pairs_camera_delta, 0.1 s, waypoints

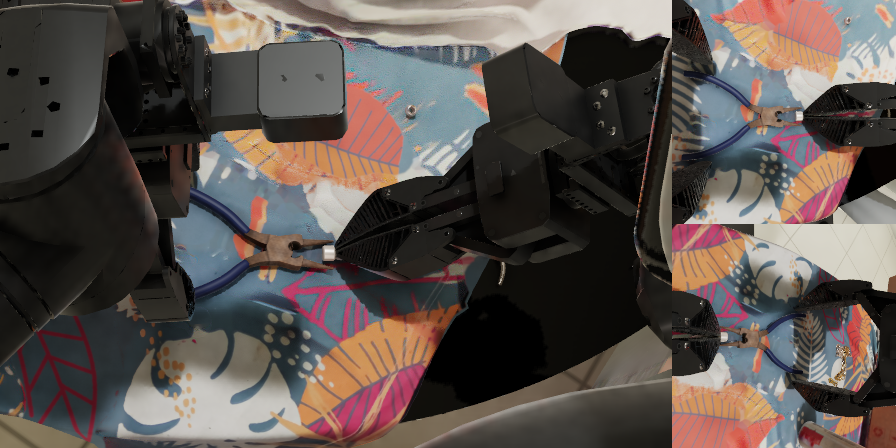R 10 17 935, -81 29 52, -8 -92 39, 0. L -96 11 923, 14 40 91, 1 91 -40, 92. Camera 852, 21 -40 -89

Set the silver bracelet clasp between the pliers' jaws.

R: position x=+1 y=+1 z=+0 rotation rx=+0.1 ry=-0.3 rz=-0.3 | L: position x=+2 y=+6 z=+5 rotation rx=-0.5 ry=+0.2 rz=+0.1
